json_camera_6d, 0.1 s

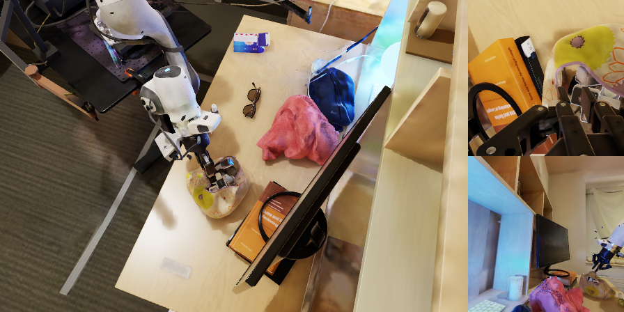R -70 64 1084, 28 81 51, -39 -39 84, 20. Camera 1138, -1 -45 -89
{"arm": {"position": [-0.070, 0.064, 1.084], "rotation": [-0.878, 0.433, -0.205, -0.386, -0.386, 0.838], "gripper": 0.020}}

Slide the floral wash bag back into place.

{"arm": {"position": [-0.059, 0.074, 1.084], "rotation": [-0.858, 0.462, -0.227, -0.407, -0.341, 0.847], "gripper": 0.020}}
